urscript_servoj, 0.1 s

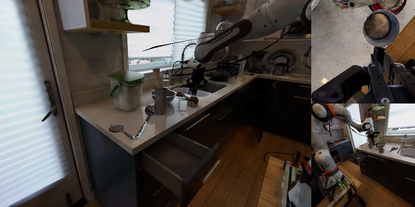R joints -10 8 -6 -111 -2 130 -144, 609 -192 141, 15 -11 -98, -78 -62 -5, 17. Camera 173 661 417, 62 -69 -36, -74 -67 1
servoj([-0.1825, 0.1477, -0.1091, -1.9407, -0.0399, 2.2695, -2.5162])
rq_move(207)

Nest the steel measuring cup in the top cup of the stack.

servoj([-0.2673, 0.3176, -0.1532, -1.6213, 0.0512, 1.9571, -2.4990])
rq_move(254)
